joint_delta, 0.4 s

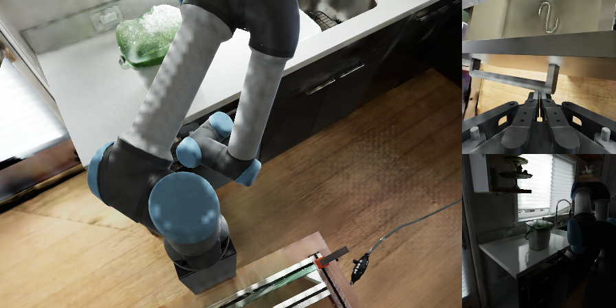R joints -234 -27 143 -184 -61 -72, 336 -25 -80, 20 56 -81, 27 -82 -50, 1. Camera -204 0 849, 47 -20 -86, -41 -91 -1

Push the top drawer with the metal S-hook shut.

R537514475461543534499
